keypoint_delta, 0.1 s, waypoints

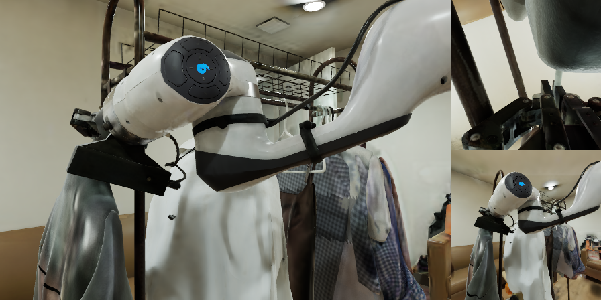R -233 -45 555, -61 13 78, -78 -30 -56, 8. Camera 803, 0 -4 100, 100 2 0

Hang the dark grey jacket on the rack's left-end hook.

R506507497493504494505508502
